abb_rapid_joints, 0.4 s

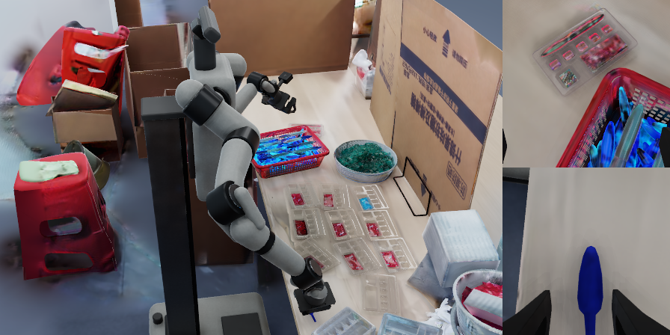R joints 39 90 8 -104 -8 -21 -45, 265 -389 18, -4 31 -95, 99 14 1, 36. L joints 24 6 49 -135 21 70 2, 370 501 188, 54 46 -71, 65 -76 -1, 89. Torso joints 709. Base. Camera -71 -1483 1283, 13 82 -56, 99 -15 0
T_ROB_R: MoveAbsJ [39.2,90.2,7.9,-104.3,-7.8,-21.1,-45.5], vmax, fine, tool0;
T_ROB_R: g_MoveTo 35.9;
T_ROB_L: MoveAbsJ [24.4,5.7,48.8,-134.6,20.6,70.3,1.7], vmax, fine, tool0;
T_ROB_L: g_MoveTo 89.1;
Set_torso [709.1];
Set_base [0.0,0.0,0.0];

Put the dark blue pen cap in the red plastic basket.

T_ROB_R: MoveAbsJ [38.1,86.6,7.9,-103.6,-10.2,-21.3,-47.1], vmax, fine, tool0;
T_ROB_R: g_MoveTo 34.3;
